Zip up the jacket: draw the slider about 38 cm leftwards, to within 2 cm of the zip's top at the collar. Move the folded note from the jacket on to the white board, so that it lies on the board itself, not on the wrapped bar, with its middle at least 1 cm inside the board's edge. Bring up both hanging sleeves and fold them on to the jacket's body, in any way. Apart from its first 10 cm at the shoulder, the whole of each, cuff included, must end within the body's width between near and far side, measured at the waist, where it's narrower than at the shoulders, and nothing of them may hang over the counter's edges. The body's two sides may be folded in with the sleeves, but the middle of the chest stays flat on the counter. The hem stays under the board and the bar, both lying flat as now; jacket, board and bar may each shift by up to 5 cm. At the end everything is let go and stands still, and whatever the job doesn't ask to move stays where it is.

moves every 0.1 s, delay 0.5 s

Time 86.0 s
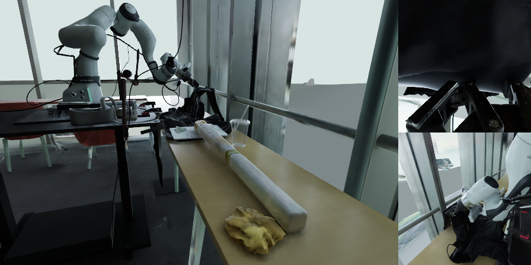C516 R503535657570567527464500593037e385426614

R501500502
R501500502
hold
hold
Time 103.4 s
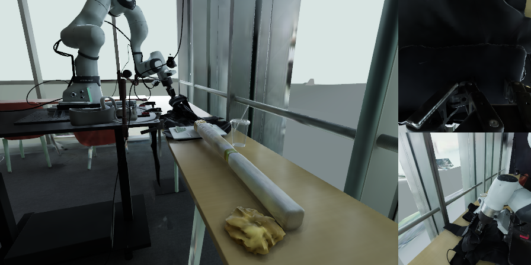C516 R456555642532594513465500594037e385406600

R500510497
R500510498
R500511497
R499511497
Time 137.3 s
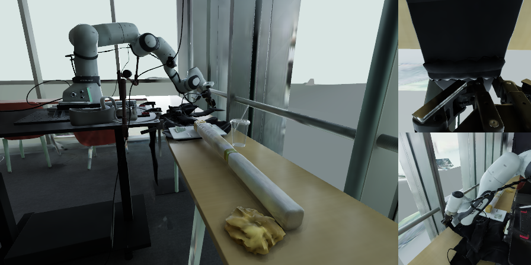C516 R532570663548586517468499595020e418461596

R482449497499496503490
R481449497499496503490
R481448497499496502490
R481447497499496502490
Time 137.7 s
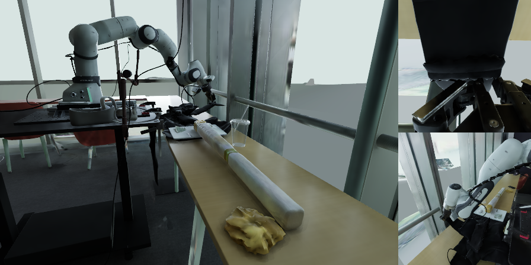C516 R531560662545588515469500595020e418451596

R479448497499496502490
R478449497499496502490
R476450496500496501490
R474452496500496501490
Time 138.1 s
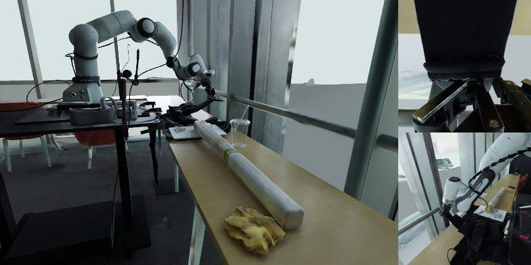C516 R530551662543589514469500595020e417442595

R471454495500496501490
R469456494500496501490
R467456494500496500490
R467456494500496500490
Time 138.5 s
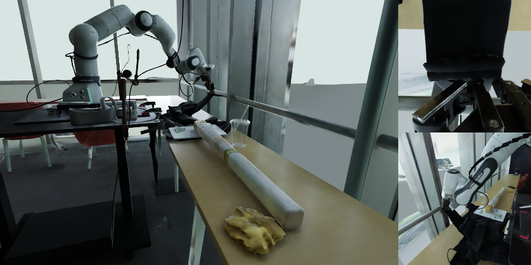C516 R528541660541590514469500595020e415432593

R471463496500496499490
R476469498500496499490
R480476500500496499490
R483480502500496499490
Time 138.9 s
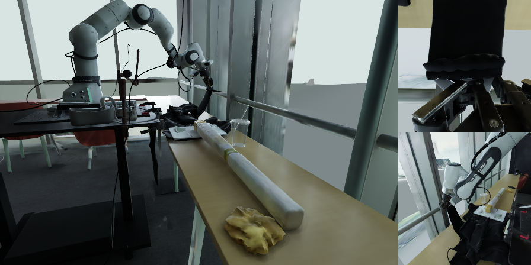C516 R524534659540590514469500595020e412425592

R485481503500496498490
R487480503500496498490
R488481503500497498490
R490484503
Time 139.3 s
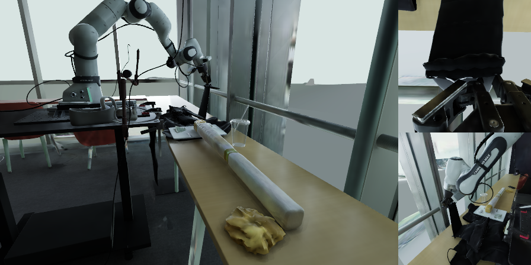C516 R521530657540591514468499595020e410419590

R492491502
R494497502
R497502502
R500504503
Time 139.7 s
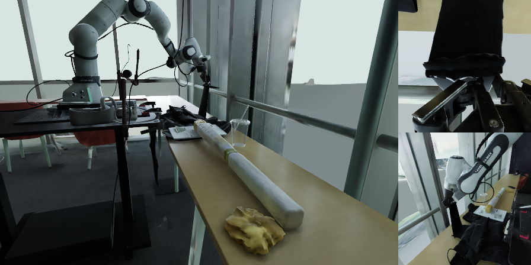C516 R519527657540591514467500594020e409417589

R502503503
R503502503
R503501503
R503501503
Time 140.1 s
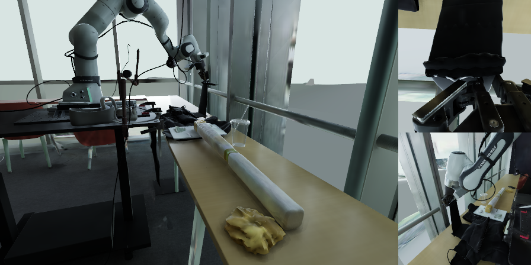C516 R517524657540590514465501594020e407414588

R503501503
R503501503
R503501503
R504501502
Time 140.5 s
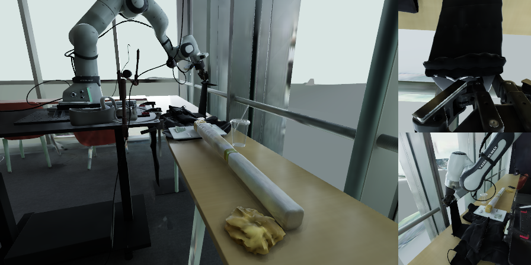C516 R516525657540590514465501594020e407413588

R504501502
R503501502
R502501501
hold
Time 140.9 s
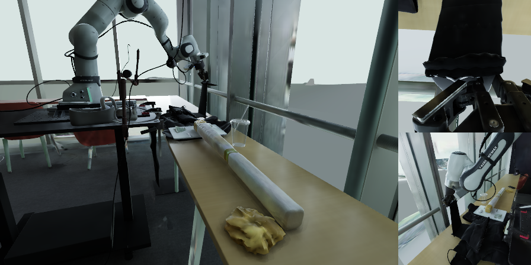C516 R516525657540590515465500594020e407414588

hold
hold
hold
hold
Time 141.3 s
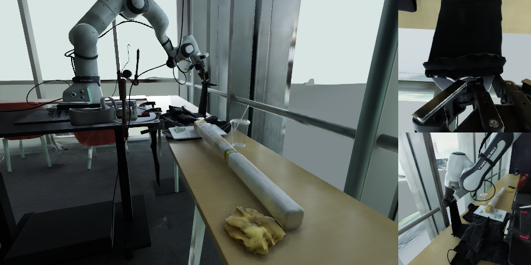C516 R517525658541590515465500594020e407414589

hold
hold
R488499494
R476498489
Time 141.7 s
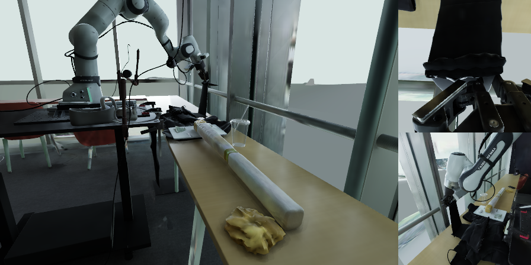C516 R517525658541590515466500594020e407415589

R465497484
R456493481
R451492478
R448491477
R447494476
R447497476
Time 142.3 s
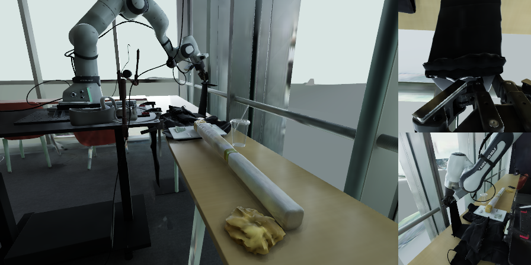C516 R515526657540590515466500594020e406413589

R448500476
R449501476
R450504477
R452505478
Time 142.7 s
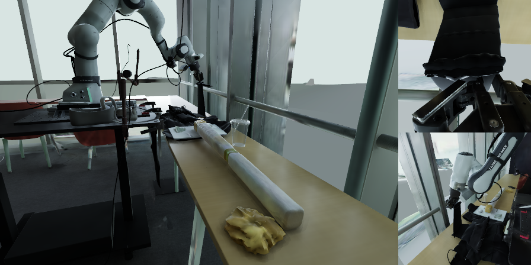C516 R505526653541590514466500594020e401407588

R455508479501499499490
R457510480502499498490
R460513482502499498490
R461515483
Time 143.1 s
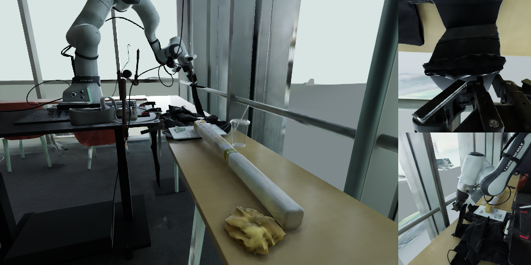C516 R492530648541590514466501594020e394402588

R465516485502499497490
R469518487502499497490
R474520489502499496490
R477521491502499496490
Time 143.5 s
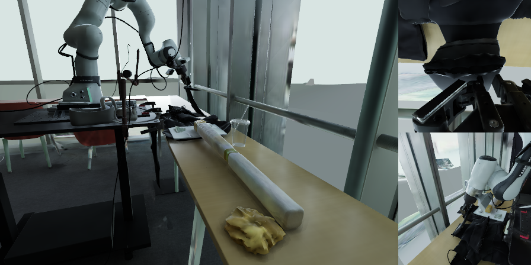C516 R481535643542590514466501594020e389401591

R482521493502499495490
R484521495502499494490
R487520497502499495490
R490518498502499495490
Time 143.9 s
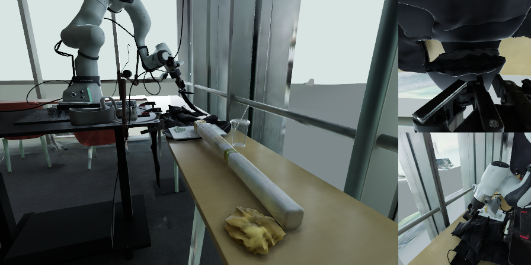C516 R474540640544589515466501594020e385402596

R494511499502499496490
R497508501502499496490
R498506502502499497490
R500504502502499497490
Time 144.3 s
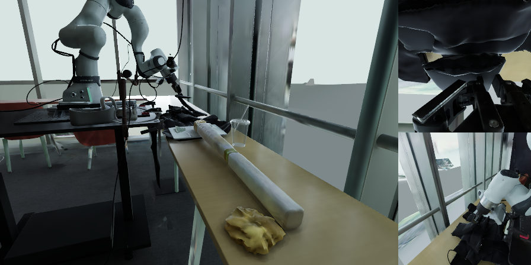C516 R469549637547587516466501594020e382409605

R500501503502499497490
R502501503502499497490
R502502504502499497490
R503503504501499497490
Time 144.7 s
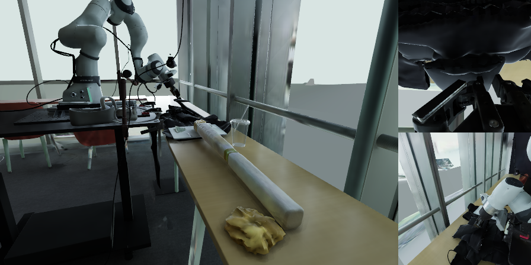C516 R468553637549585517466501594020e380414609

R503504504
R503502504
R503500504
R503498504
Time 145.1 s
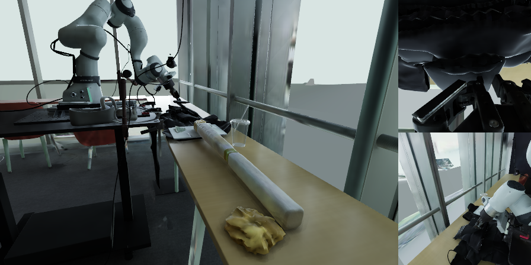C516 R467555636550585518466500594020e380417612

R502497504
R501496504
R501496503
R500496503
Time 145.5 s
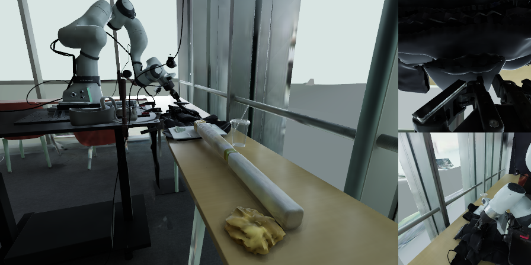C516 R468557636551584518466501594020e380419613

R500497503
R499498503
R498499502
R498499502
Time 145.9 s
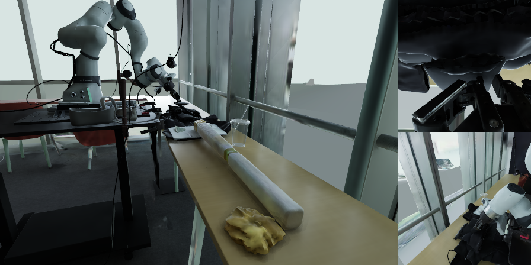C516 R468557637552584518466501594020e380420613

R498499502
R498499502
R498499502
R499499502
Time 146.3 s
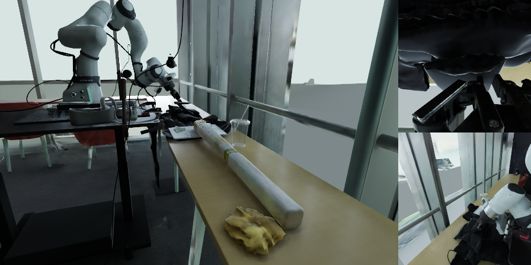C516 R469556637552583518466501594020e380420613

hold
hold
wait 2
R499502500
R498506500
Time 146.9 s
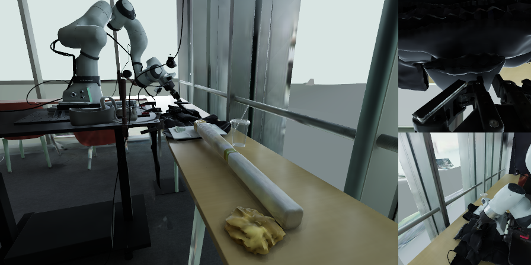C516 R468556637552583519465501594020e379420614

R498506500
R498509499
R498511499
R498511499
R499510499
R500508499
R500507500
R501506500
R501505500
R501504500
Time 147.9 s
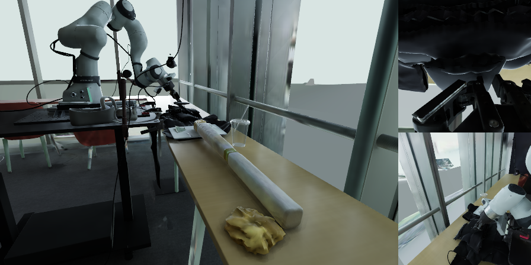C516 R468557637552583519465501594020e379421614

R500503500
R500502499
hold
hold
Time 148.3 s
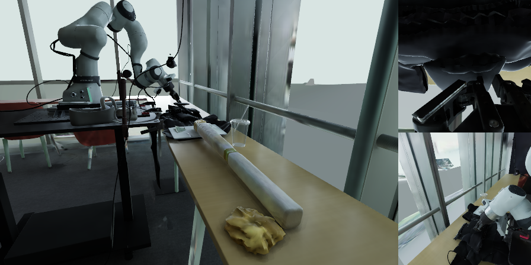C516 R468558637552583519465501593020e379422615

R500501499501501501526
R500501499501501501526
R500501500501501500526
R501500496500501500517
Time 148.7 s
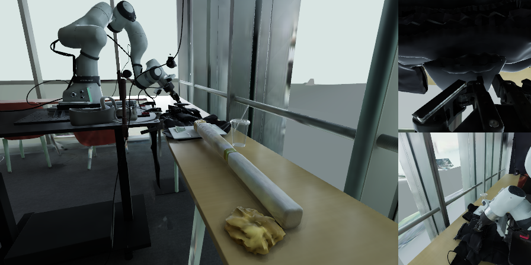C516 R468559637552583519465501594020e380422615

R503500493499502500507
R505499490
R505499491
R504499491
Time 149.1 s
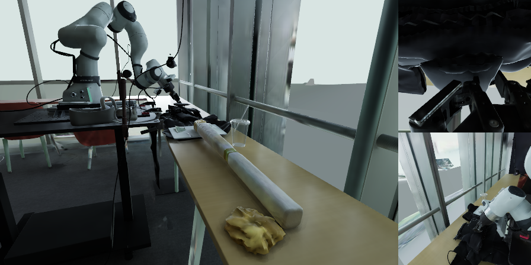C516 R467559639552583521464499593043e380422615

R503499492
R502500493
R500501495
R499501496
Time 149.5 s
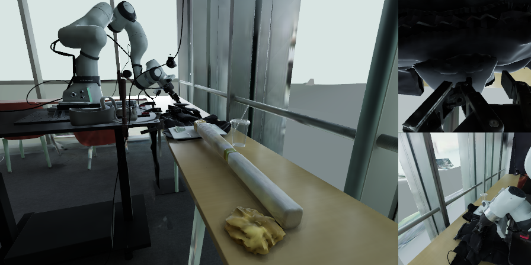C516 R467559639552583521464499593046e380422615

R498500498
R498500499
R498499500
R498499500
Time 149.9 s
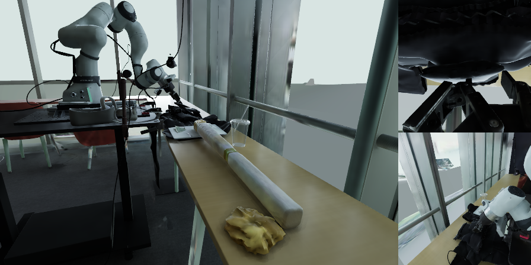C516 R468559638552583519465500594046e380422615

R498499500
R499499501
R499498501
hold
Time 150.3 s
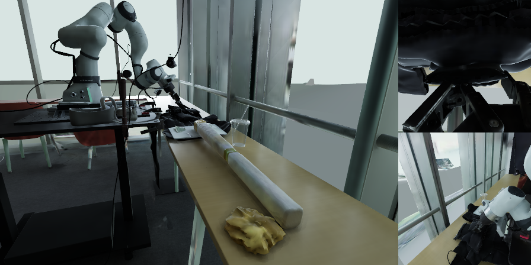C516 R468560637552583519465500594046e380422615

hold
R494485498
R488472496
R482460495
R477453495
R474459499501505505500
R474467503502510508500
R475476509503515512495
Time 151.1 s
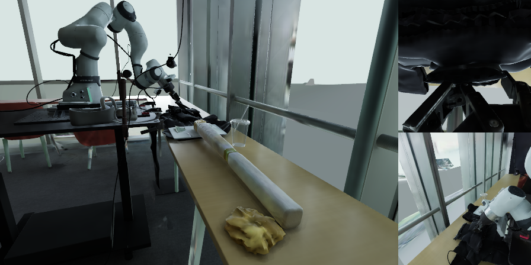C516 R467558637553583519465501594046e378420614

R477482515505519514495
R478487519506521515494
R479489523506522515500
R482490525506523514500
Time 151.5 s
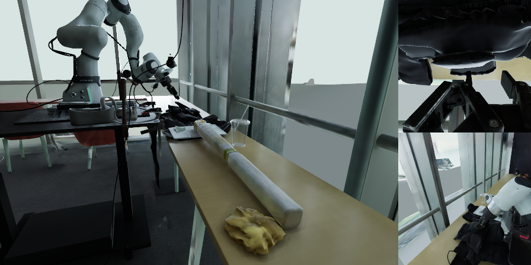C516 R462547637551584516470500595046e373410609

R485491527506523514500
R487492527506523514495
R489493527506523514495
R491496526506523514494
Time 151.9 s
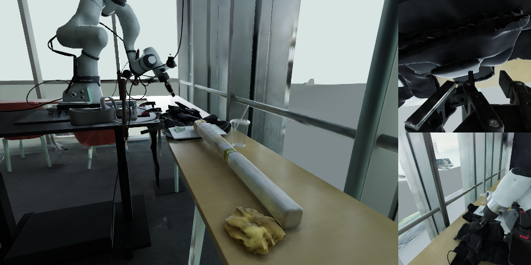C516 R454544640542590509490494599039e370401602

R491498526506524514500
R491501526506525513494
R491504527505525511500
R491509527504526508491
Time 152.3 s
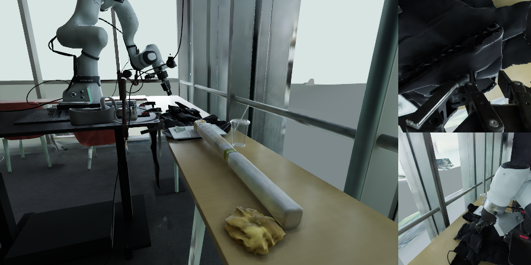C516 R447543646530595504515491599034e369398598

R491515528503527507495
R493522527502528506491
R494527527501528505494
R495530528501528504489
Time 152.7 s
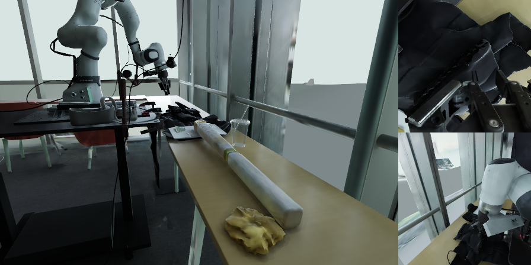C516 R442543651517599502539491592027e371397598

R495532528501528504494
R500525523501520503495
R501524521501518502495
R501521520501518502495
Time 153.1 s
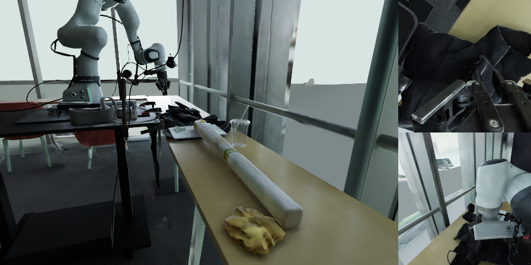C516 R436547657509600501565494575017e370400601

R500520520501518503500
R502516517501513502500
R503516516501511501495
R503515514501510501495
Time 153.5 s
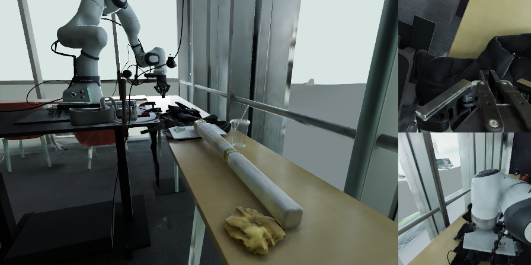C516 R433552661505600499578496562010e370405606

R502515514501511501500
R502515514501510501500
R502515514501510501500
R502515514501510501500
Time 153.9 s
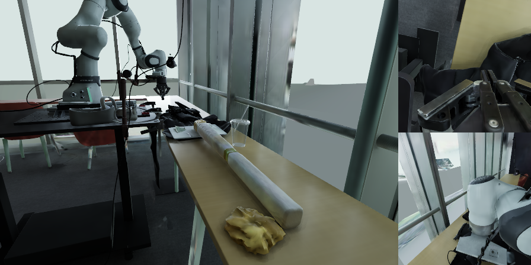C516 R431555664502600499586499551005e370408608

R503513512501508501500
R504511511501506501500
R505510509501504500500
R506508508501503500500
